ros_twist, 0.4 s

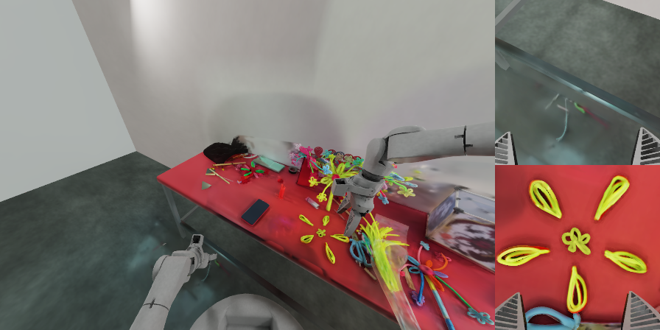R 449 -376 111, -1 0 -100, 97 -23 0, 102. L 438 245 -195, 50 3 -87, 2 -100 -2, 119. Base. Camera 46 28 646, 83 1 -55, 3 -100 3

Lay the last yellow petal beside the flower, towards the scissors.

right_twist: {linear: {x: 0.008, y: 0.006, z: 0.029}, angular: {x: 0.00, y: -0.02, z: -0.02}}
right_gripper: {position: 0.120}
left_twist: {linear: {x: 0.000, y: 0.000, z: 0.000}, angular: {x: 0.00, y: 0.00, z: 0.00}}
left_gripper: {position: 0.119}
cmd_vel: {linear: {x: 0.000, y: 0.000}, angular: {z: 0.000}}
